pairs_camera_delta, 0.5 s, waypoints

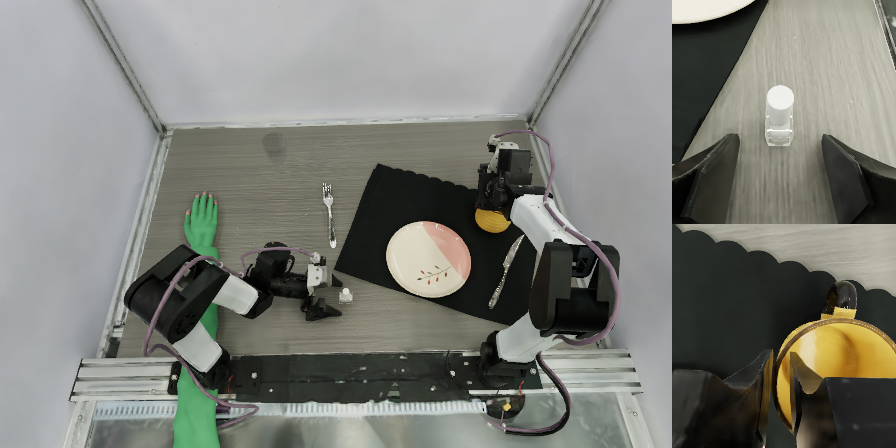R 368 -64 1010, 7 -22 97, 100 5 -6, 10. L 4 174 962, 96 17 24, -1 84 -54, 65. Camera 945, -3 -50 -86

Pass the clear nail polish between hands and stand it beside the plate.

R: position x=-1 y=-20 z=-22 rotation rx=+3.5 ry=+0.3 rz=+0.1 grip=-10 | L: position x=+9 y=+0 z=+2 rotation rx=+2.0 ry=+1.1 rz=-1.8 grip=-1
